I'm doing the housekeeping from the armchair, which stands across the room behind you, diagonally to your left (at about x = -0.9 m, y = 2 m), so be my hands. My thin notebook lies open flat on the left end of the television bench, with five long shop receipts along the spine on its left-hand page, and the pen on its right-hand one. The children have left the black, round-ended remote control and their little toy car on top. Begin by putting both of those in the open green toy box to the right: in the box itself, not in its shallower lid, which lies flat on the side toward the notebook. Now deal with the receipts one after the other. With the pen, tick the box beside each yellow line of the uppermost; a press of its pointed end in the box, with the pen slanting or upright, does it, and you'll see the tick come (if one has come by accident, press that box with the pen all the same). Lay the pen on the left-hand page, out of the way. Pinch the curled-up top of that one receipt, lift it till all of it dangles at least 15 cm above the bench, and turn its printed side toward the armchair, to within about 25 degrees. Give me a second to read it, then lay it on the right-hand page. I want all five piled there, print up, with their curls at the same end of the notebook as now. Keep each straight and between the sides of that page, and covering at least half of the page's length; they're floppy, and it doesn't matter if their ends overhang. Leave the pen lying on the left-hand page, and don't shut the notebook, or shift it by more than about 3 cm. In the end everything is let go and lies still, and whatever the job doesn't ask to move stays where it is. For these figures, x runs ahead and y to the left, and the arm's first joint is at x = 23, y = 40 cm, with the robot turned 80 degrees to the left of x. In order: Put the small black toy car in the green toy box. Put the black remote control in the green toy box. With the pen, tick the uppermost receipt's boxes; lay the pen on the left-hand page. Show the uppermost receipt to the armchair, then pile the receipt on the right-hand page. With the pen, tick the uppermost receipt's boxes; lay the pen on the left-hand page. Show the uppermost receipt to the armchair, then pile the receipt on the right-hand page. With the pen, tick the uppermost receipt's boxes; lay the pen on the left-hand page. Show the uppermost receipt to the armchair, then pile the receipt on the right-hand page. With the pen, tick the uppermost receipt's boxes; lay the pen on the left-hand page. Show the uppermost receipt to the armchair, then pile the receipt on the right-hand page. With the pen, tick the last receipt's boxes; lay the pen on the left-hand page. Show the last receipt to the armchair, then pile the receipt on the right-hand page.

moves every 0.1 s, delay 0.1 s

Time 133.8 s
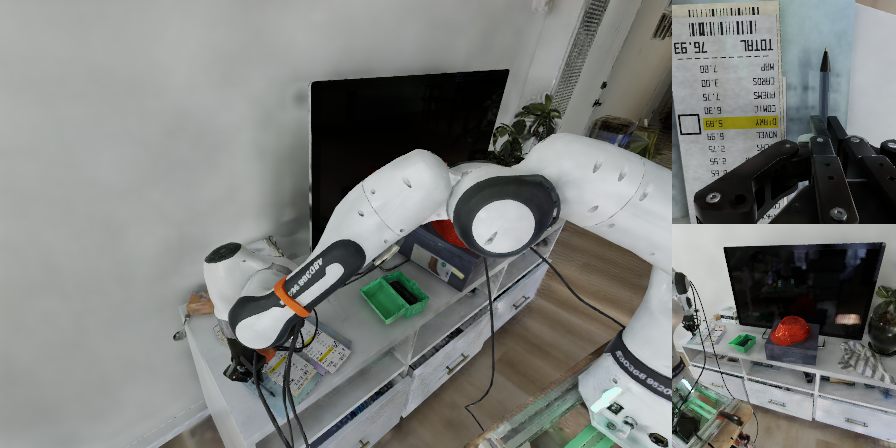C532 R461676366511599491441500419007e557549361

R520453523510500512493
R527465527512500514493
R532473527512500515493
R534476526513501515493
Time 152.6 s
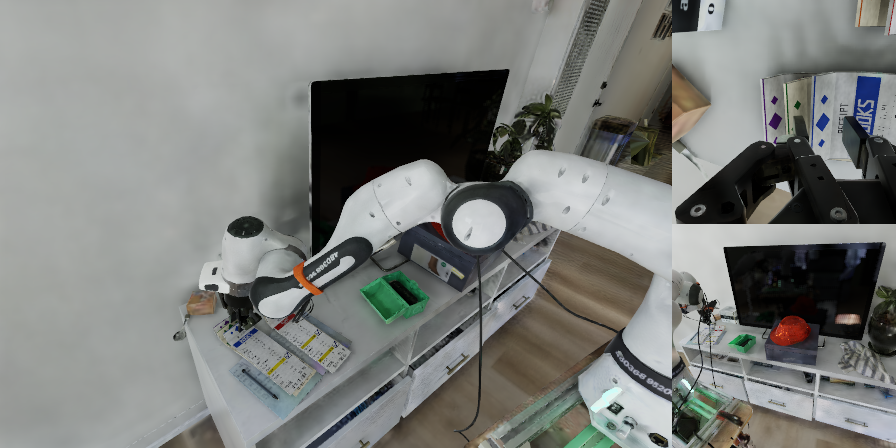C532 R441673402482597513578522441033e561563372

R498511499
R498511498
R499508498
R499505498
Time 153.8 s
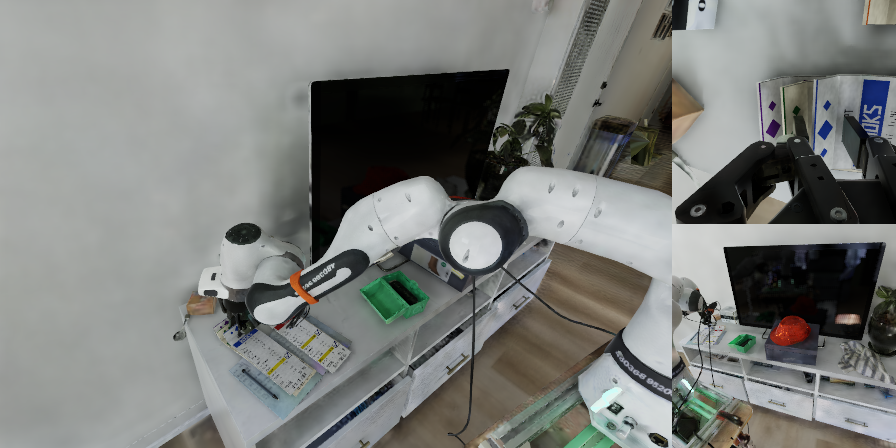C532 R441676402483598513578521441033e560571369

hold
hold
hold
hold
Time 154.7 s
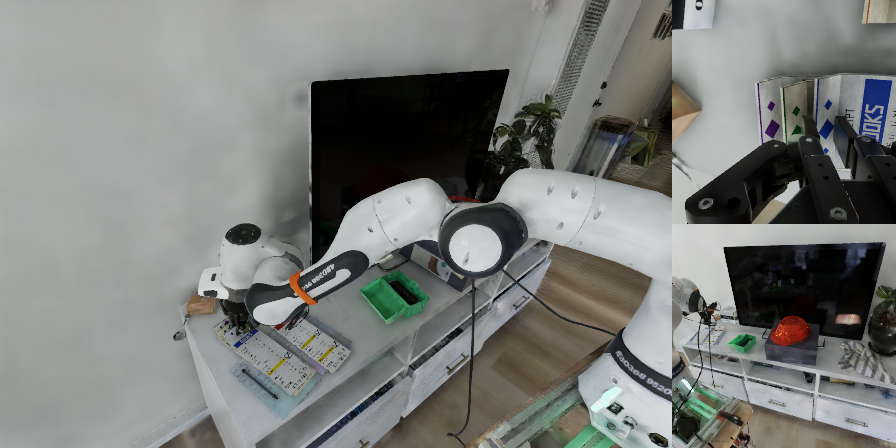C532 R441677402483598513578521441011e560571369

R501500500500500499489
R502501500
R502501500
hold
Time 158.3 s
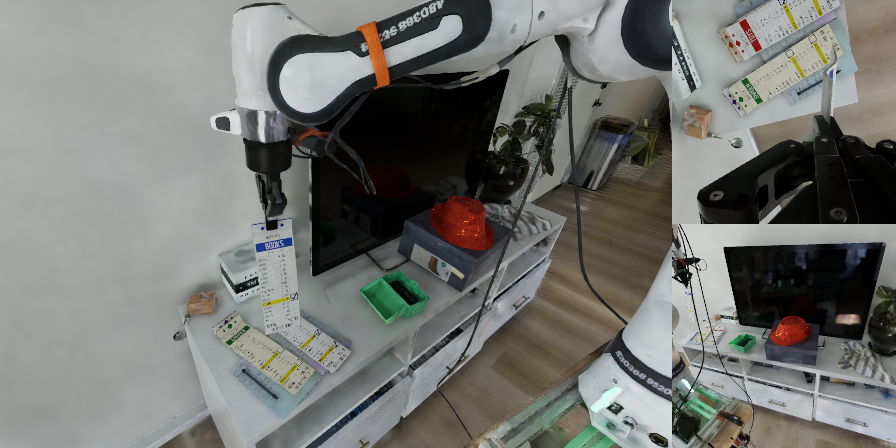C532 R472581386499600498537498407003e589494366

R512494502502535498498
R510502502502522498498
R509504501502511499498
R507503500502506499498
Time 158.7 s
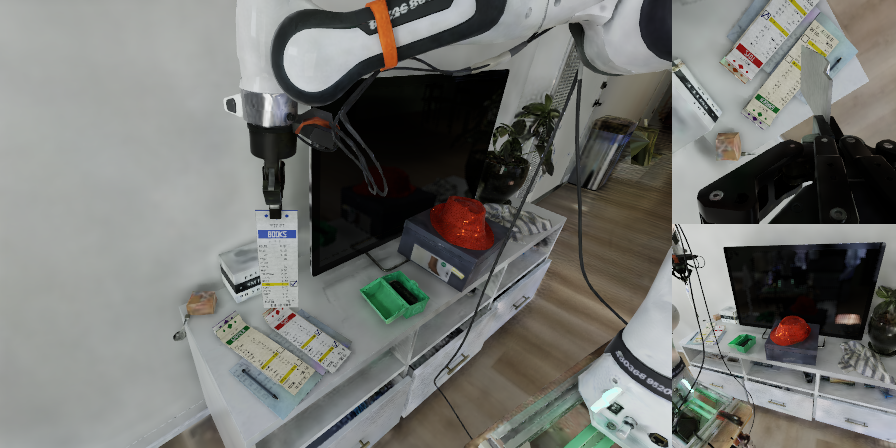C532 R474577386500600498508498400003e591492365

R507502500502504499498
R506501501502504500498
R506500501502503500498
R504499501
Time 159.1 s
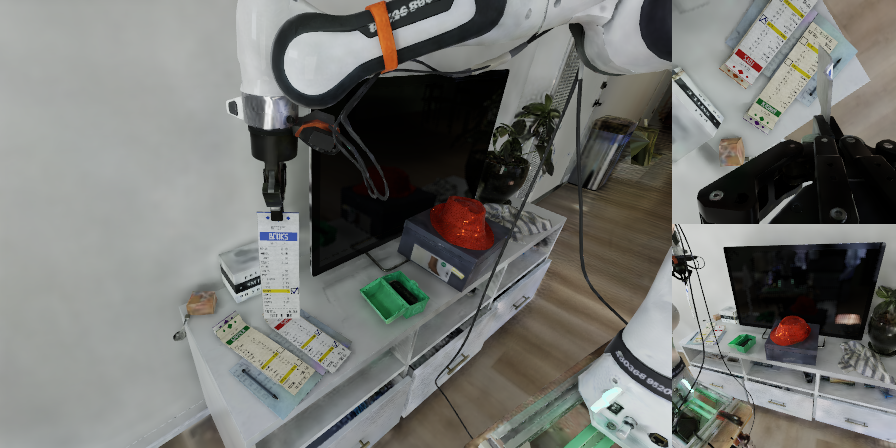C532 R475578386501600498504498400003e591492365

R502498501
hold
hold
R498501501
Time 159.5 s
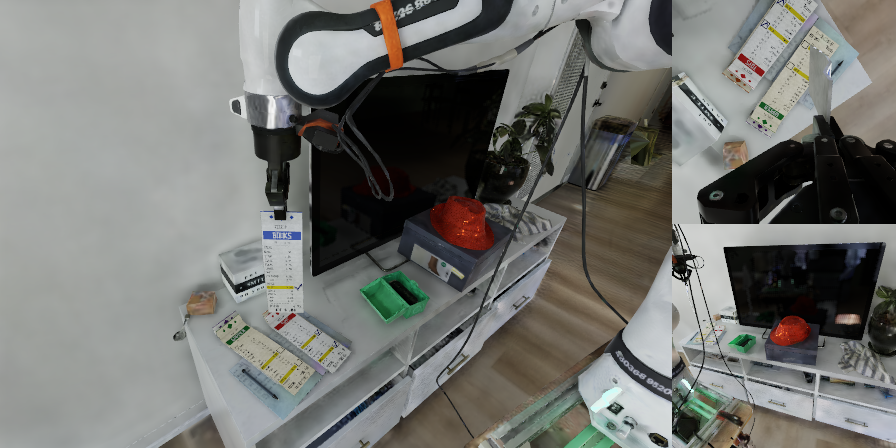C532 R476578386501600499502499400003e592491364

R498502501
R498502501
R498501501
hold
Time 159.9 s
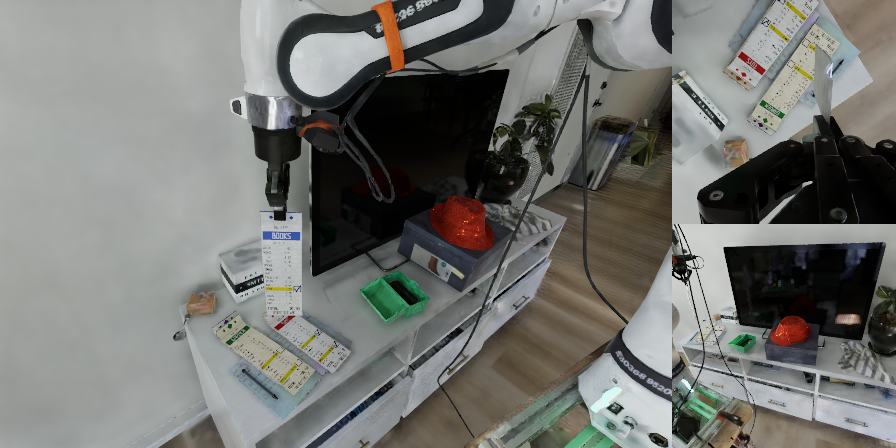C532 R476578386500600500502500400003e592491364

hold
hold
hold
hold
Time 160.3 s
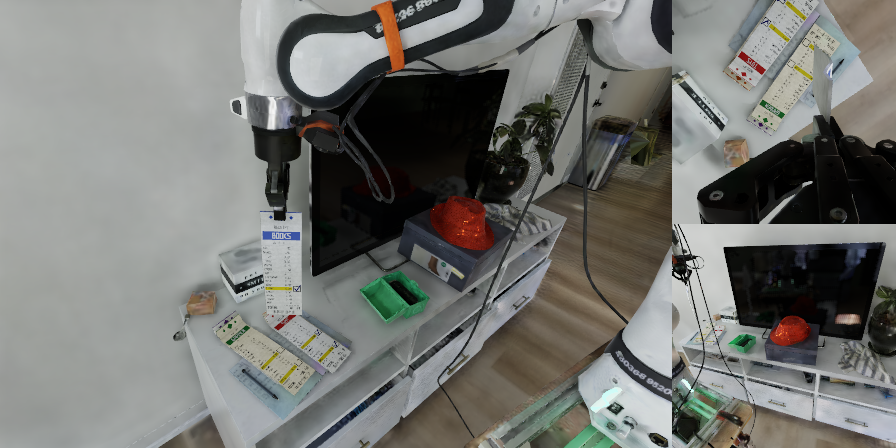C532 R476578386500600500502500400003e592491364

hold
hold
hold
hold
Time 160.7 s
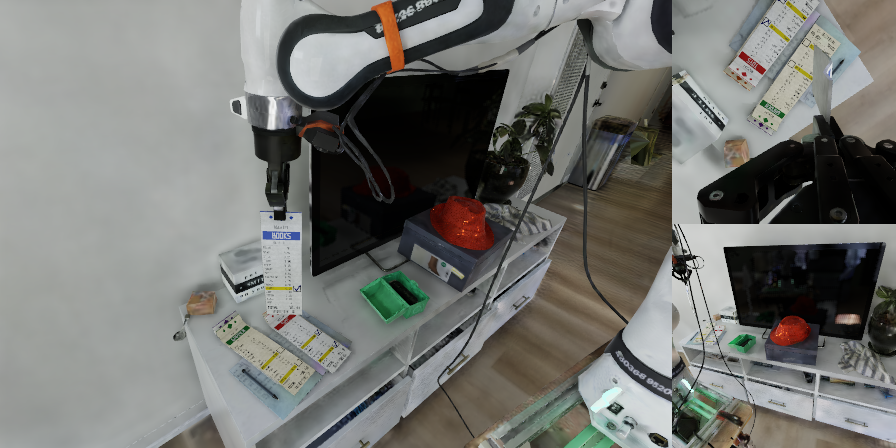C532 R476578386500600500502500400003e592491364

hold
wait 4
R499500500500491500498
R499500500500482500498
R499500500500475500498
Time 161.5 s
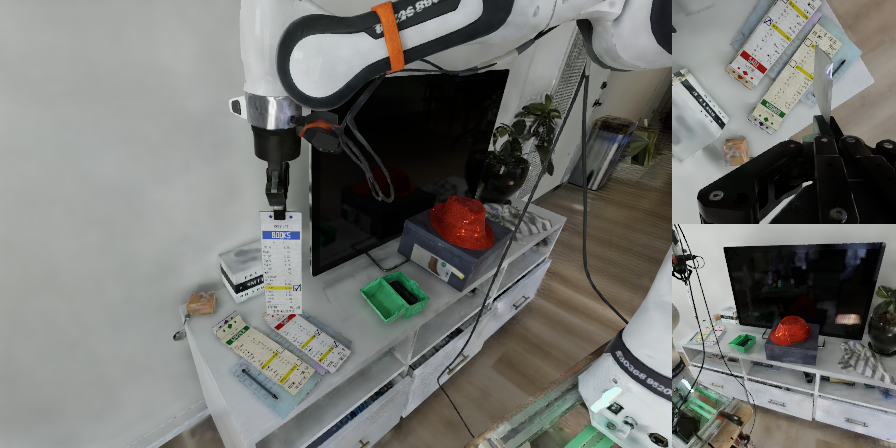C532 R476578386500600500506500400003e592491364

R500500499499471500498
R511511499499474500498
R522521499499477500498
R525523499499483500498
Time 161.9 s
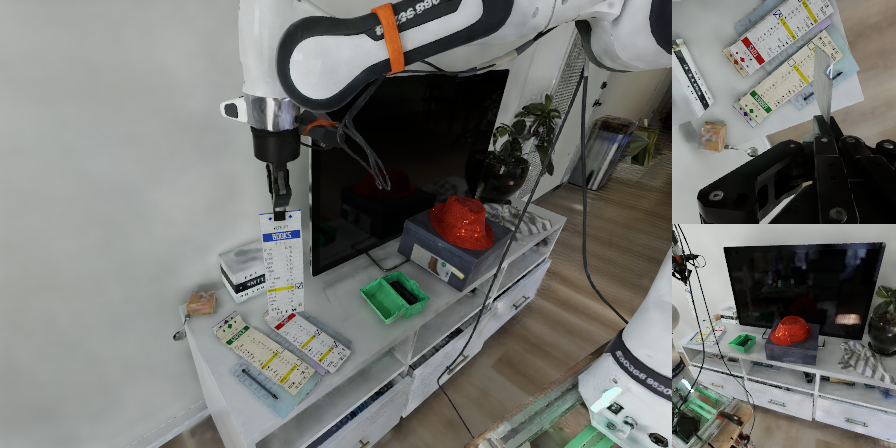C532 R476580386500600500534500406003e593491364

R534527498500484500498
R540527496500483500498
R546528495500482500498
R550528494500482500498
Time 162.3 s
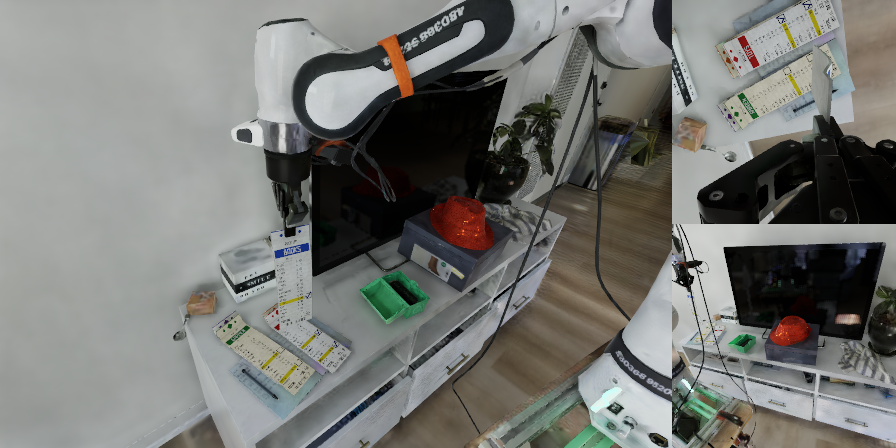C532 R481589387500600500547500412003e595490365

R551529493500483500498
R551529492500483500498
R551529492499483500498
R551530492499483501498
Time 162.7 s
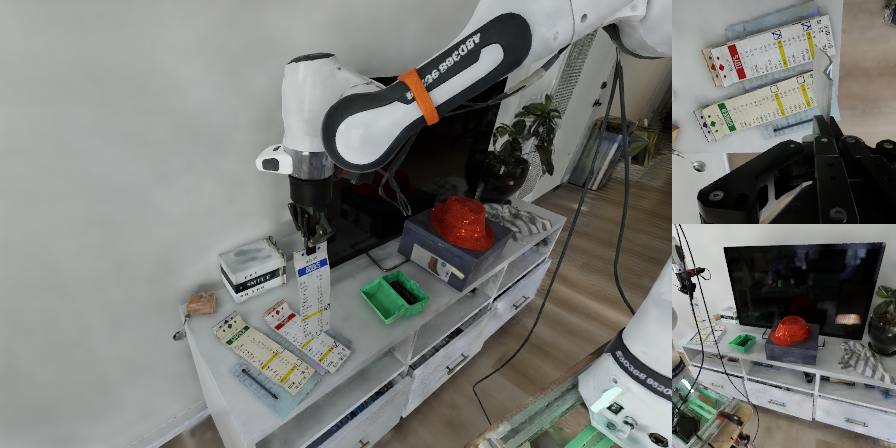C532 R493600386501600501564500423003e600486363

R550529494499483501498
R542533499499485501498
R533537503500486501498
R525537506500487501498
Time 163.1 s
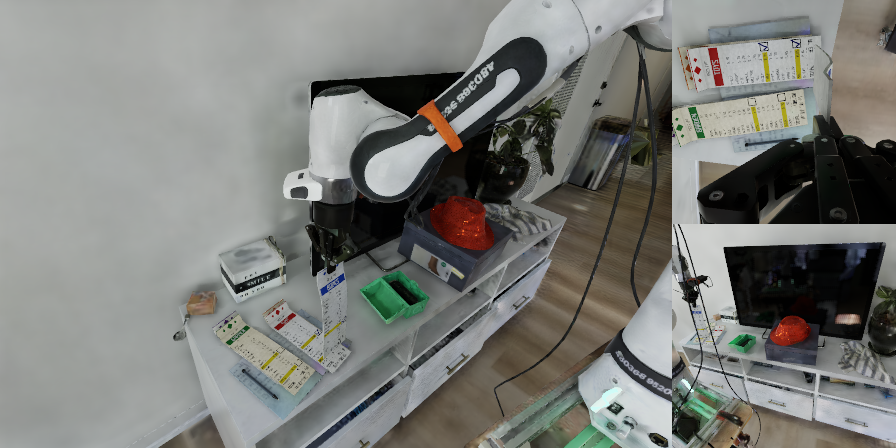C532 R502609386501600500575499433003e602485363

R509537513500490500498
R495537519500494500498
R483537522499496500498
R474538524
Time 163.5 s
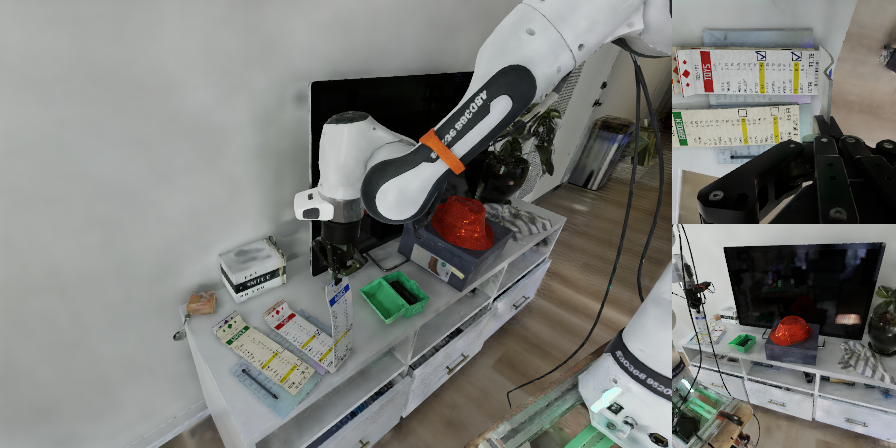C532 R504619389501600501581500441003e600488367

R469538524
R467538523
R467539522
R467539522
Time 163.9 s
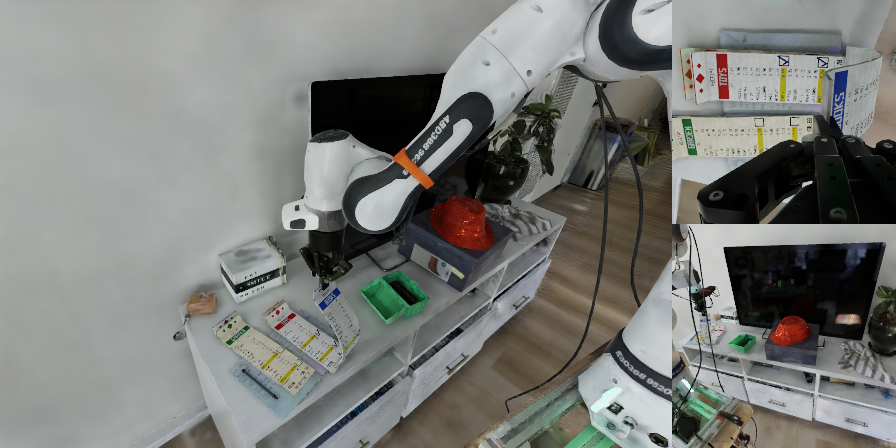C532 R497629395501600500582500443003e592497375

R468539522
R469539522
R470540522
R471540522
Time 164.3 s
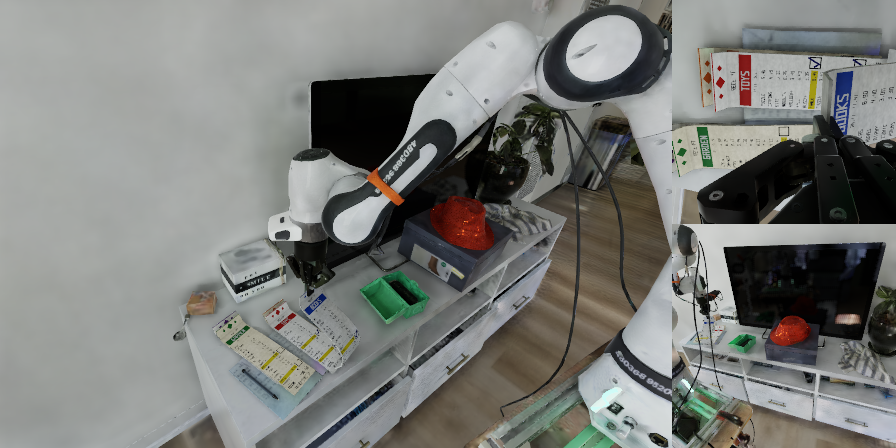C532 R488640401500600500582500443003e584508381

R472541522
R473541521
R474541521
R475541521
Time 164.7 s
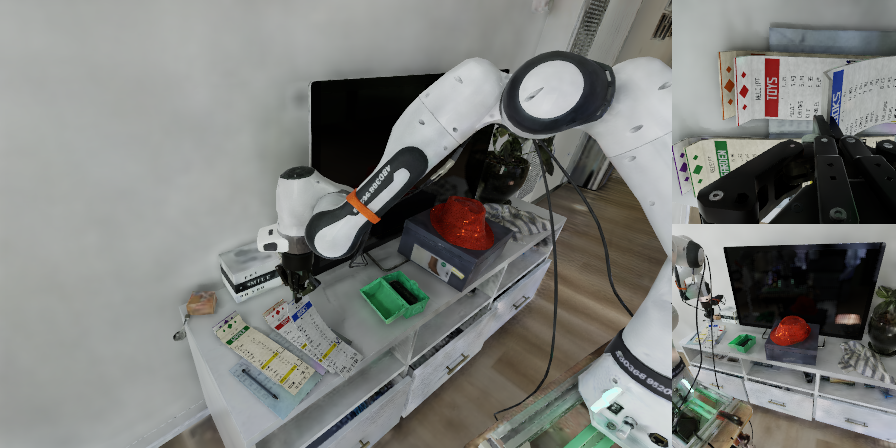C532 R479654407499600500581501442003e576522385

R475541522
R478535520
R481532518
R484529515
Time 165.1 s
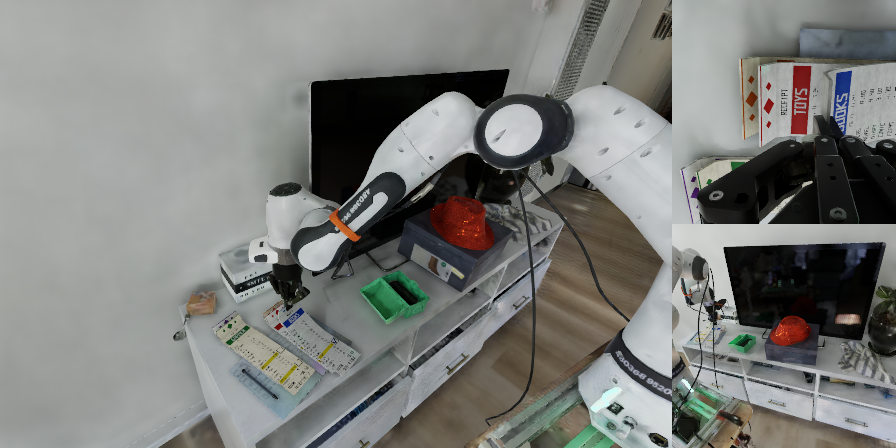C532 R474664411499600500581500441003e571534386

R487527513
R490527511
R494518509
R497510507
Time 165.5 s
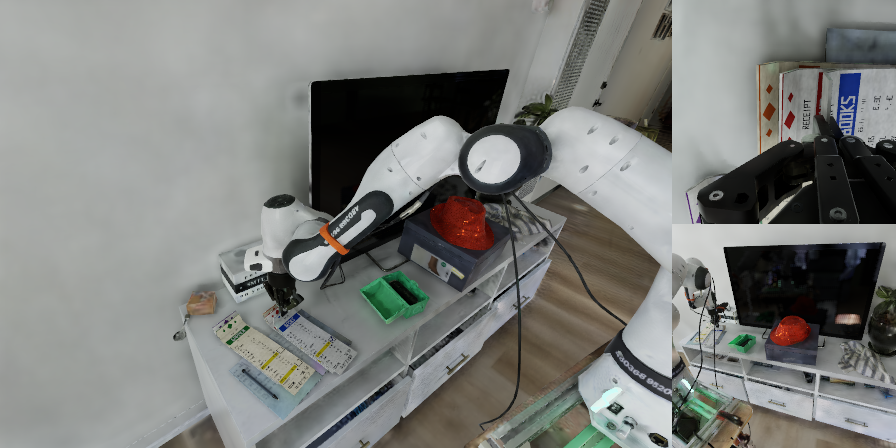C532 R470672413499600500581500441003e568544386

R499503506500500499515
R500498505500500499515
R501497504500500498512
R502497503
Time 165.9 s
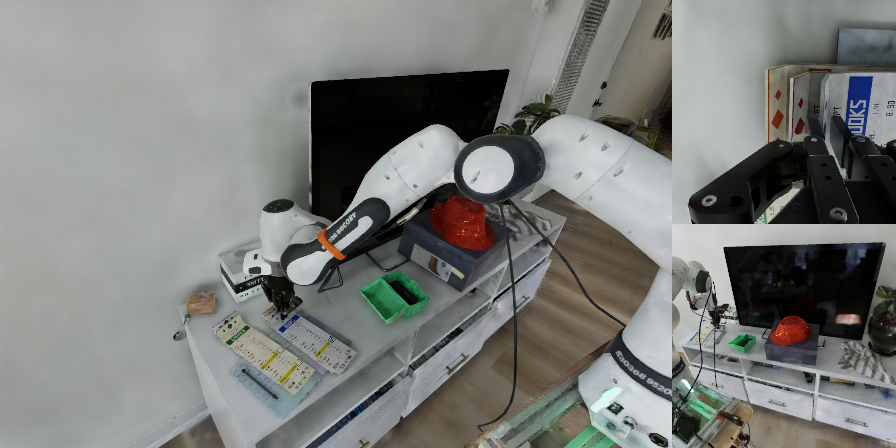C532 R469674414499600500581501441016e568548385

R502498502
hold
hold
hold
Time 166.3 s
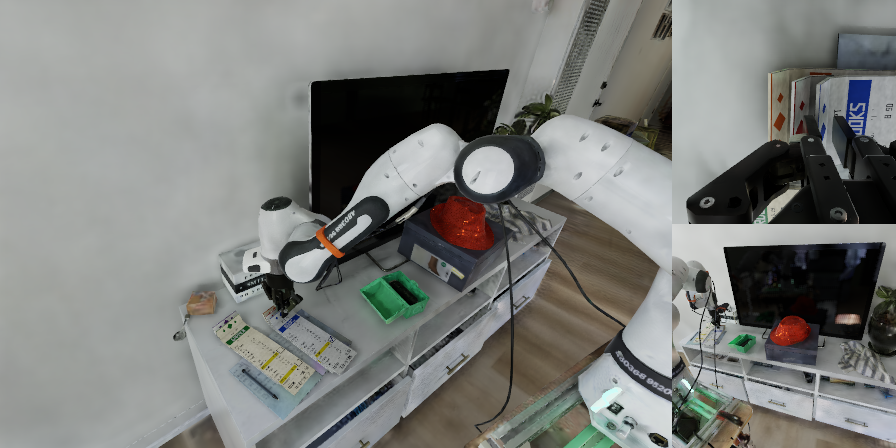C532 R470674415501600500581500441017e568548385

hold
hold
hold
R500484498499501499500
R500468496498502498500
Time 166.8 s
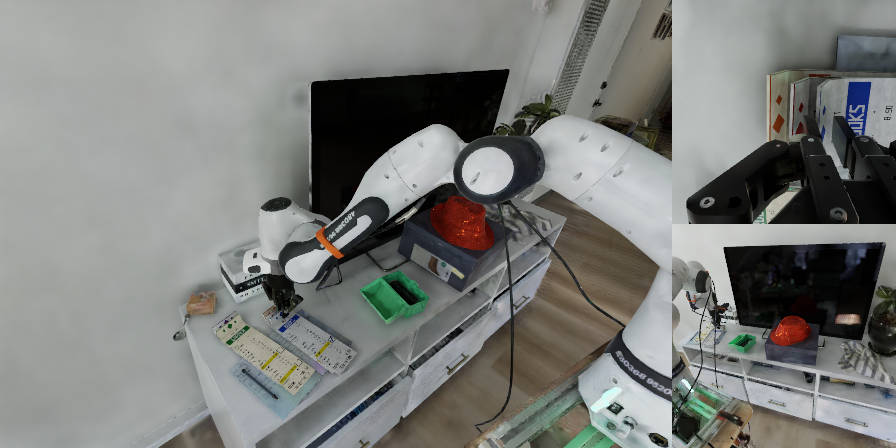C532 R470674415501600500581499441017e568548385

R498463488498510497511
R497463479498517497511
R497469472498524497508
R499478468499527497500
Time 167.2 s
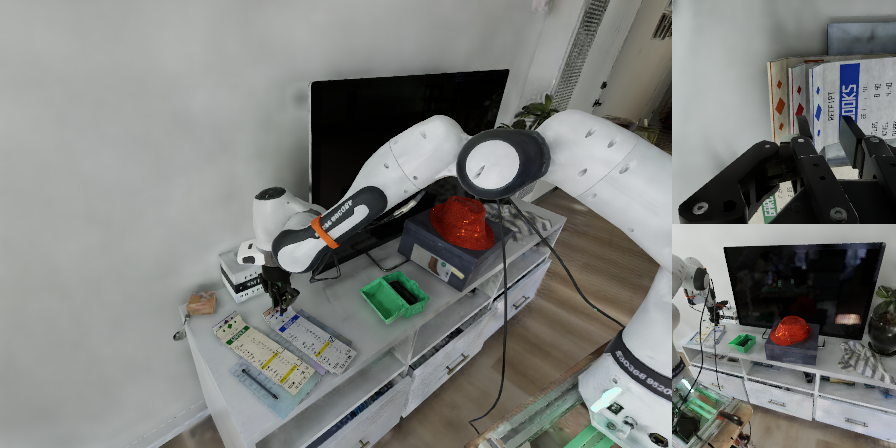C532 R468666412503600498575497434028e567545383

R501484468499528496500
R504486470500529495500
R505486472500529495500
R504484473501529495500
